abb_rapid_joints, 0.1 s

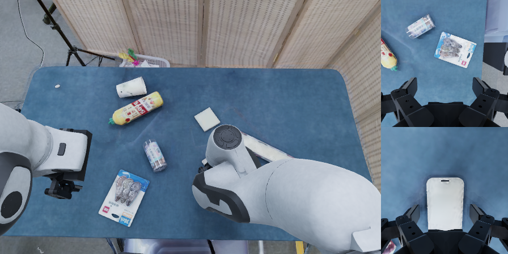R joints 4 19 13 -143 -14 161 128, 436 -93 19, 0 -1 -100, -61 79 0, 77. L joints 1 -41 1 -152 -1 113 45, 339 256 321, 4 -3 -100, -100 -4 -4, 85. Camera 242 -17 877, 37 3 -93, 8 -100 0
T_ROB_R: MoveAbsJ [3.7,19.1,13.5,-143.1,-14.2,161.0,127.9], vmax, fine, tool0;
T_ROB_R: g_MoveTo 77.1;
T_ROB_L: MoveAbsJ [1.0,-41.5,0.8,-152.3,-1.1,113.2,44.7], vmax, fine, tool0;
T_ROB_L: g_MoveTo 84.9;

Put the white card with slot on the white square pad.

T_ROB_R: MoveAbsJ [3.9,19.2,13.3,-143.4,-14.2,161.5,128.1], vmax, fine, tool0;
T_ROB_R: g_MoveTo 77.0;
